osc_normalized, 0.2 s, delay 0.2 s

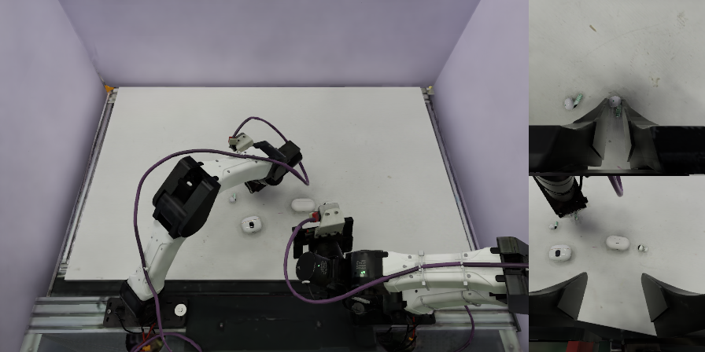R 168 -114 129, 92 15 -36, 17 -99 2, 80. L 368 54 30, 51 45 -74, 66 -75 0, 18. Camera -169 6 949, 52 0 -86, -1 -100 -1

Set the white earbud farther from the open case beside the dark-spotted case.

[0.000, 0.000, 0.000, 0.000, 0.000, 0.000, -0.86, 0.002, 0.000, 0.000, 0.002, 0.002, -0.003, 0.75]
